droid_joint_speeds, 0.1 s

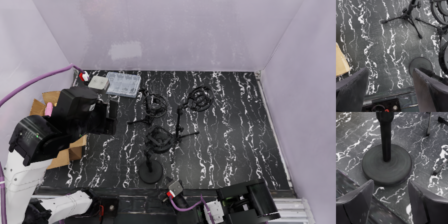R joints 101 102 17 72 64 11, 90 19 67, 80 59 -11, 59 -80 2, 51. L joints -35 69 104 -79 -18 -16, 221 201 361, 74 -14 -66, -20 -98 -1, 65. Camera -82 4 899, 53 0 -85, 1 -100 1

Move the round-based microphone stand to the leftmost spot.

[0.00, 0.00, -0.01, 0.01, -0.01, 0.00, 0.40, 0.00, 0.00, 0.00, 0.00, 0.00, 0.00, 0.26]
